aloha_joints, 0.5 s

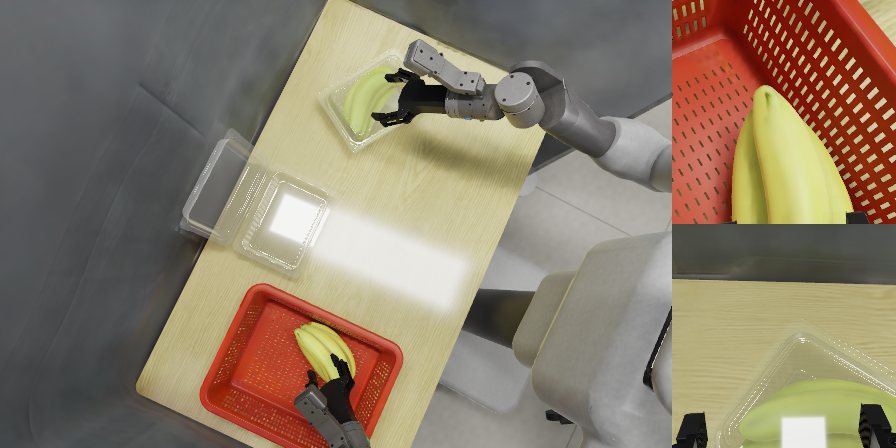R joints -8 20 -2 -125 30 61 -11, 464 -230 217, 80 13 -59, 14 -99 -2, 72. L joints 38 36 -17 -117 -30 39 -30, 328 278 97, 58 -44 -68, -42 -88 21, 51. Camera 390 119 1104, 5 -11 -99, -89 -46 1
[0.655, 0.622, -0.300, -2.038, -0.520, 0.685, -0.528, 0.71, -0.139, 0.345, -0.028, -2.177, 0.527, 1.063, -0.195, 1.00]

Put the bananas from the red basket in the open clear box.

[0.633, 0.623, -0.260, -1.990, -0.505, 0.655, -0.526, 0.16, -0.137, 0.380, -0.043, -2.176, 0.595, 1.045, -0.248, 1.00]
